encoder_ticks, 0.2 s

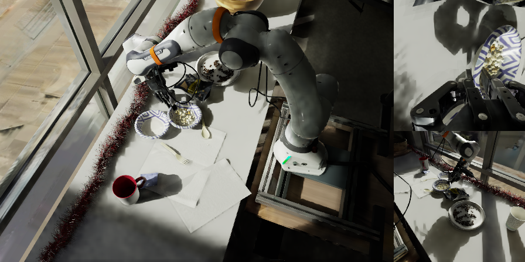R joints -8 44 3 -86 7 94 -82, 539 -4 33, -57 22 -79, -77 18 61, 21. Camera 163 713 1179, 17 -48 -86, -94 -35 1
1960,2553,2086,1071,2133,3116,1115,21

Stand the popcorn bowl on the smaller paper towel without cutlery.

1960,2553,2086,1071,2133,3116,1115,27
